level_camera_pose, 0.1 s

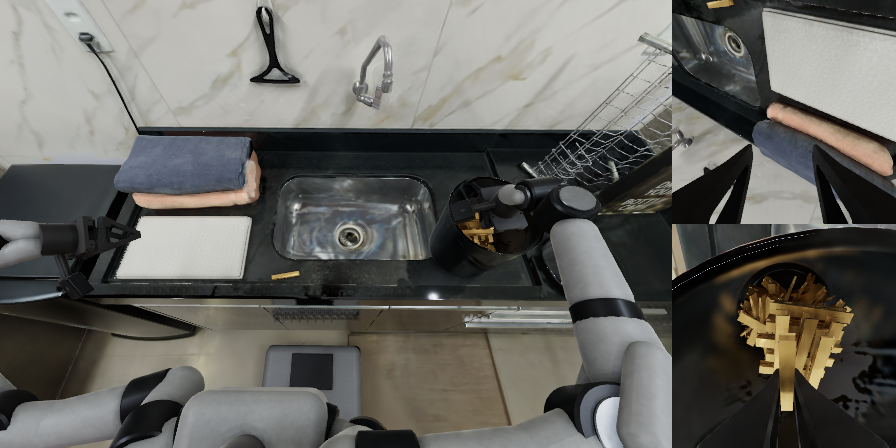R 366 559 310, 9 99 8, -11 -7 99, 11. L -447 514 250, 46 78 42, -86 51 1, 49. Base. Camera 749, 0 87 48, 100 0 0
R591640328509599508489493599011 L388628313546578542414551501049 B500500500

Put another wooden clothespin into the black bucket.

R592640327510599508489493599026 L388628313546578542414551500050
